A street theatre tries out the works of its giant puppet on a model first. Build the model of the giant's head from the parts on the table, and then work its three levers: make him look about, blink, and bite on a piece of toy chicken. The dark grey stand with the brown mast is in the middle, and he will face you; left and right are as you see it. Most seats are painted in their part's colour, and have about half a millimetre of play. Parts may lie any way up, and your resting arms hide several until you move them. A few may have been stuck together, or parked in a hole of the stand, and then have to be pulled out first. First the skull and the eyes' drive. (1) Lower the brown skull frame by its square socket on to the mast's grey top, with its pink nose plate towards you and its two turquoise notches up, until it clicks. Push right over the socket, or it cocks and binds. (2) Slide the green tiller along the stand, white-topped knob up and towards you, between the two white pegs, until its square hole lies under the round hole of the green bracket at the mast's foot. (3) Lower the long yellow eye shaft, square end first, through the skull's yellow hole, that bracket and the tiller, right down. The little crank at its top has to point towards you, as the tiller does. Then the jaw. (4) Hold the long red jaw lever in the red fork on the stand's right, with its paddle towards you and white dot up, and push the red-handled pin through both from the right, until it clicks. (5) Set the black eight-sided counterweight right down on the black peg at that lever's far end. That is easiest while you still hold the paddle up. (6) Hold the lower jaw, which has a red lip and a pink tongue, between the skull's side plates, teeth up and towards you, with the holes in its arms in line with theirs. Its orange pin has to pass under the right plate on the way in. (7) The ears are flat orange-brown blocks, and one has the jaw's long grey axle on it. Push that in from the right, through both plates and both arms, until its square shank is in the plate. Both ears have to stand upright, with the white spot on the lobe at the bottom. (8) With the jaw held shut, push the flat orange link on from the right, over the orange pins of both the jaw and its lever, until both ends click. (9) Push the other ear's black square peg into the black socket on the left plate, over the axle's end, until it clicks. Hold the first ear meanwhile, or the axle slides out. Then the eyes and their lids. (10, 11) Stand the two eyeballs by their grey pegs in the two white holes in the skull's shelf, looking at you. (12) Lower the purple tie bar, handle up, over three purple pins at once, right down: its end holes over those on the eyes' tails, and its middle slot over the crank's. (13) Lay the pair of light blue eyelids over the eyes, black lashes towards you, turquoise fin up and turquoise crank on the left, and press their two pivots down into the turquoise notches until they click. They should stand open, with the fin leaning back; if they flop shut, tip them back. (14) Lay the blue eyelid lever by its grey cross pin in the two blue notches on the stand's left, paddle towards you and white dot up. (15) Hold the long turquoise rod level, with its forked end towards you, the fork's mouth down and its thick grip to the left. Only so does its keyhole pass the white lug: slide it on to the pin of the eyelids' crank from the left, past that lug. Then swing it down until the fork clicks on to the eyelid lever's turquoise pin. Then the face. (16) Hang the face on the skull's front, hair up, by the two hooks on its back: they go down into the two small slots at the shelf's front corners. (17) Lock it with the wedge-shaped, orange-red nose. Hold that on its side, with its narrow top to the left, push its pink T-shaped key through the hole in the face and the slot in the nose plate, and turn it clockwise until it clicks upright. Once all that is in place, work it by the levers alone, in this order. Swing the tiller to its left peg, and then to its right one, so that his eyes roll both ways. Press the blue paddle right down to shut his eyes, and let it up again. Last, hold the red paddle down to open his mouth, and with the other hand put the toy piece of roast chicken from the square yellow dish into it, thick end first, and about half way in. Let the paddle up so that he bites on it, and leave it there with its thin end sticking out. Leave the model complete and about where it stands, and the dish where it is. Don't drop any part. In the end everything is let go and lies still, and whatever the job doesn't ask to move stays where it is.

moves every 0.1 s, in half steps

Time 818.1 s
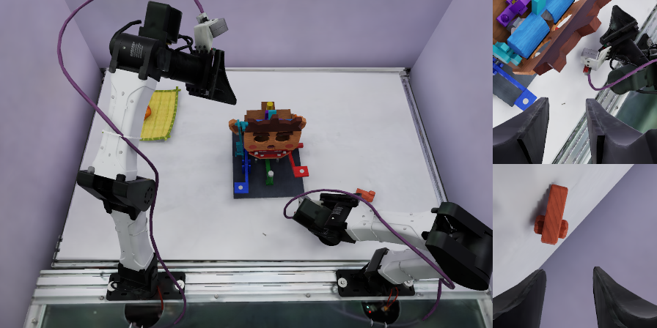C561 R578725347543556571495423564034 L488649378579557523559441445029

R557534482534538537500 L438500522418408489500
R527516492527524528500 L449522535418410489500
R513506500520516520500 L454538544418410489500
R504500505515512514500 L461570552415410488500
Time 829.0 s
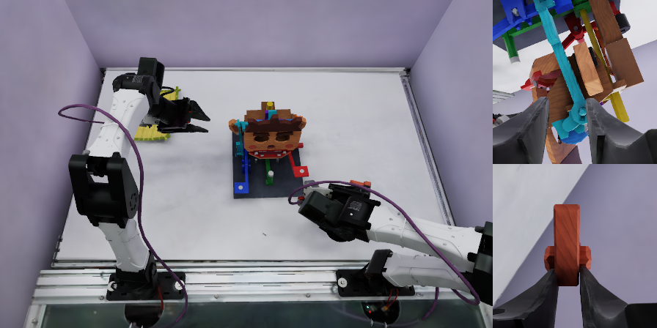C561 R576706348538550578504415552015 L470693390551583521513469594029

R434322483546468503490
R404340492545462514490
R374400511539466514490
R359450527533474509490
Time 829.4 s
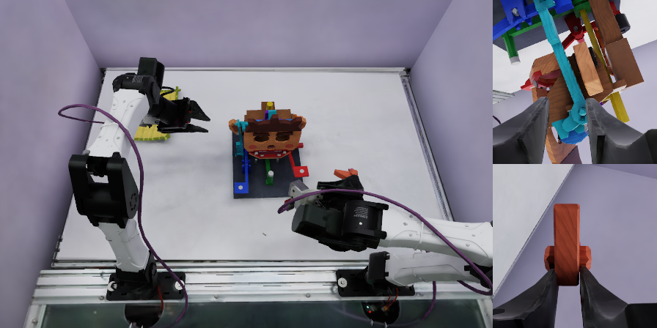C561 R559686346515538591503407538015 L470693390551583521513469594029

R352490543528482507490
R344504550529482509490
R351504551530484513490
R364498549533484514490
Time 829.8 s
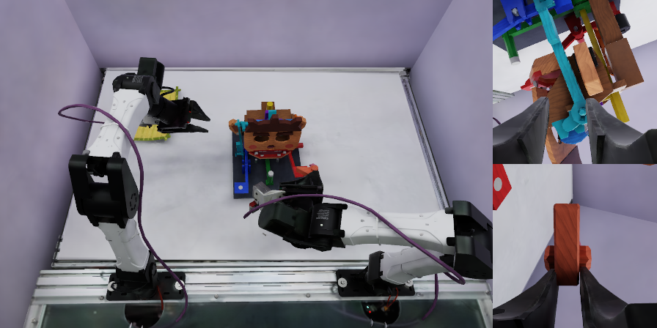C561 R536692352505533594500406533015 L470693390551583521513469594029

R386500543531488510490
R403502539530492506490
R427488533531496508490
R442478529529498511490
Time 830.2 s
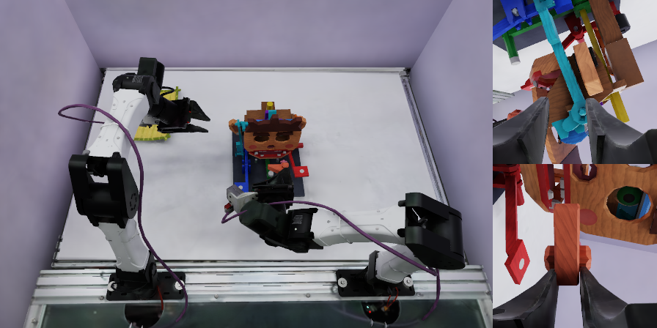C561 R521698357497525597498403525015 L470693390551583521513469594029

R458470524530500513490
R466468523530502513490
R473474520533502509490
R480478520535504509490
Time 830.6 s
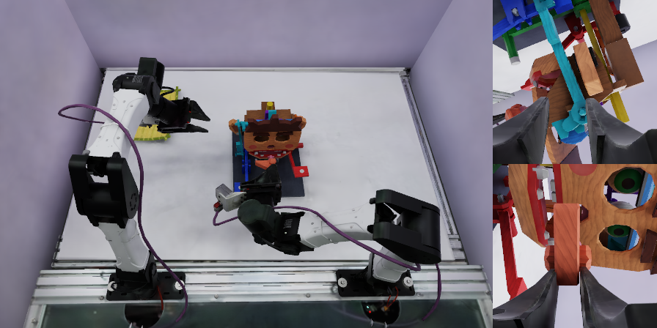C561 R513700361492515599499401515015 L470693390551583521513469594029

R495490517533506503490
R508494512532508501490
R517484505525508504490
R519472500517508507490
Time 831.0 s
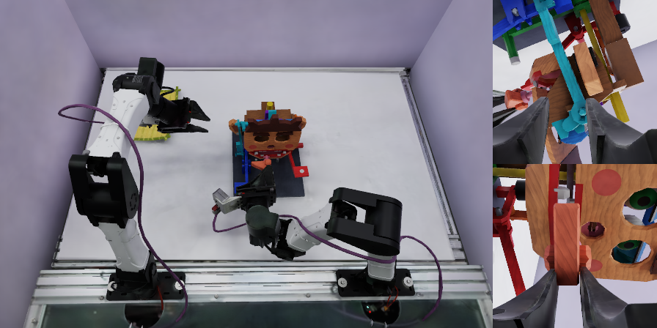C561 R512705363492505600495400504015 L470693390551583521513469594029

R516460496512508510490
R516462496508508512490
R516470496507506508490
R514474497506506506490
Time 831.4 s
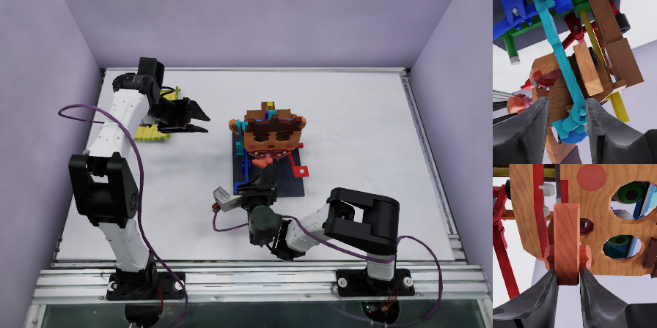C561 R512702363493501600498400501015 L470693390551583521513469594029

R511478496504504505490
R509484497
R506490498
R502492499
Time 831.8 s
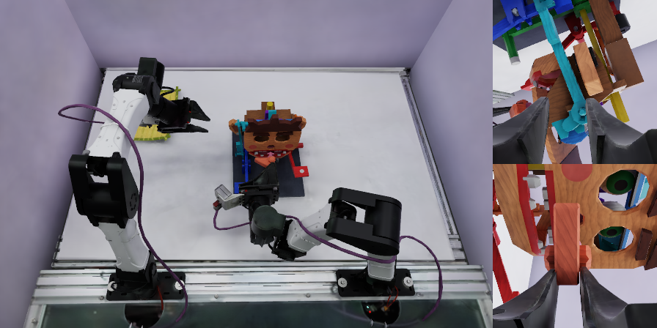C561 R514700363496500600499400500015 L470693390551583521513469594029

R499496498
hold
hold
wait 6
R499502503
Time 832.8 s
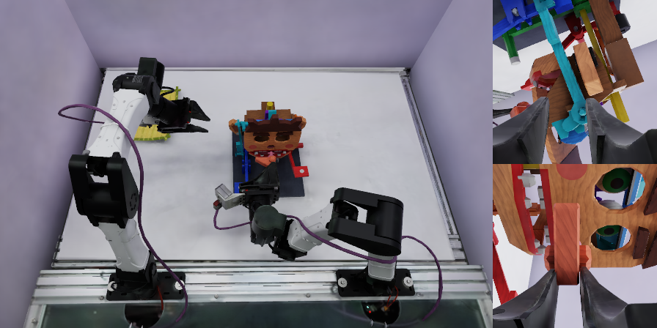C561 R514700363496500600499400500015 L470693390551583521513469594029

R499500504502498499490
R501500508
R501500510
R500500513502500499490
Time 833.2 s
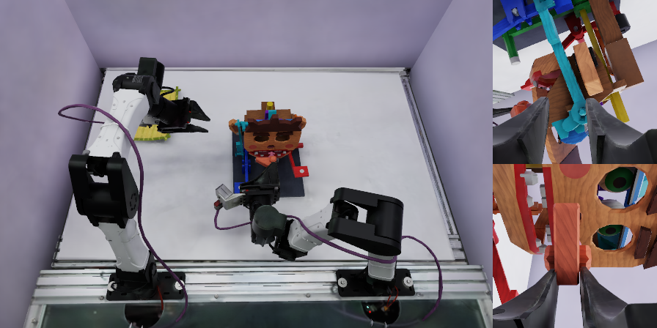C561 R514700363496500600499400500015 L470693390551583521513469594029

R501500515
R498500511
R497500510
R496500506
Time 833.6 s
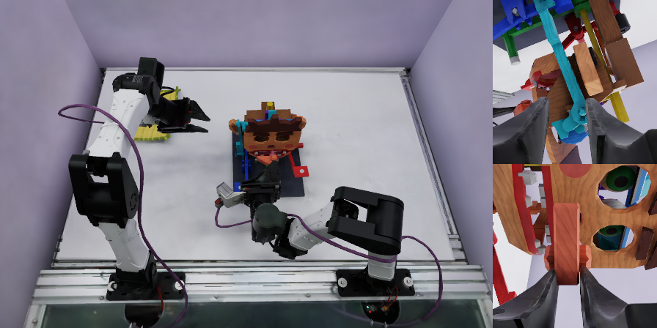C561 R515700364496500600499400500015 L470693390551583521513469594029

R496500506
R496500506
R496500506
R496500506
R495502504
R496504501
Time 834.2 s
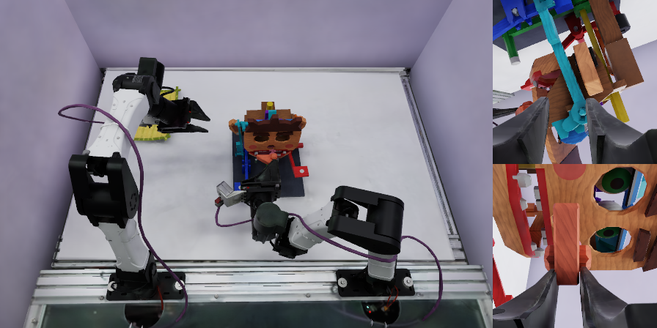C561 R515699365496499600499400499015 L470693390551583521513469594029

R496506501
R496504501
hold
hold
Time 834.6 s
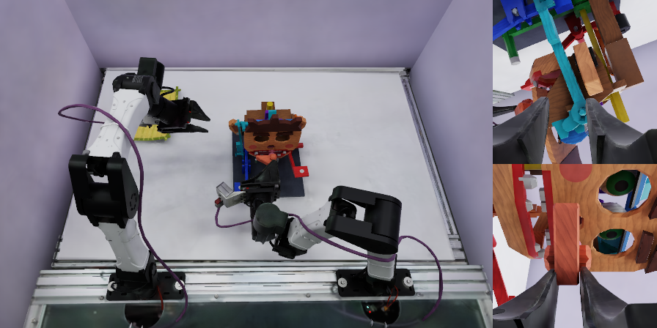C561 R515700365495499600498400499015 L470693390551583521513469594029

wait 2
R497498503503502501490
R496496506
R496496506
R499492504
R501492502
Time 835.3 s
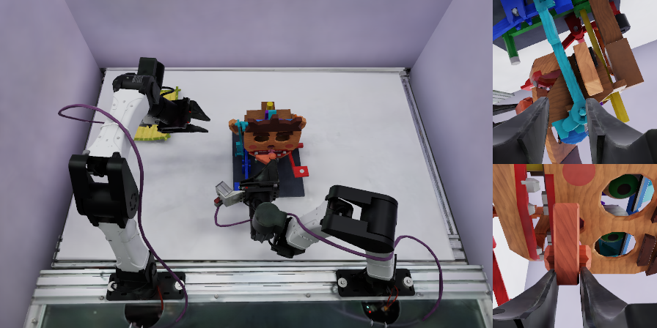C561 R514701365496499600497400499015 L470693390551583521513469594029

R498492501
R498494501
R498494501
R498494501
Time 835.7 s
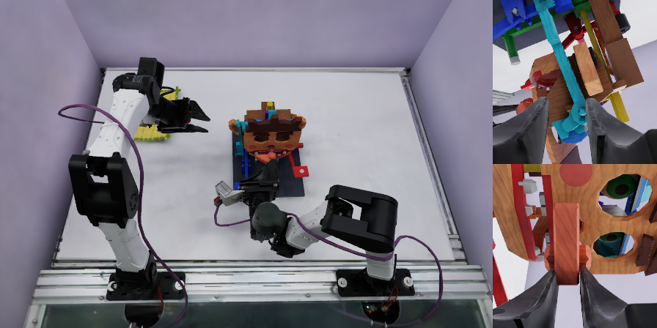C561 R514700366496498600498400498015 L470693390551583521513469594029

R500496500
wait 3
R501498502
R501498504498500501490
R502498506
R501498508
R500498506
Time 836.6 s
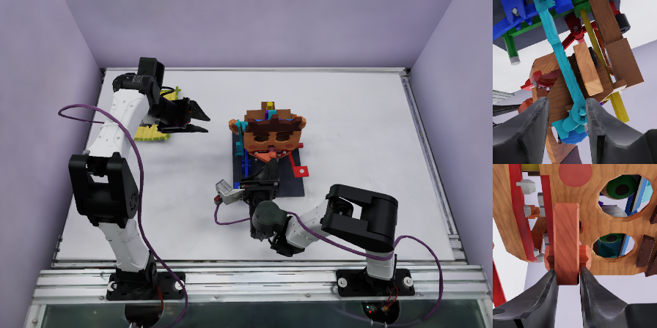C561 R514700366497498600498400498015 L470693390551583521513469594029

R499496504
R498498501
hold
hold
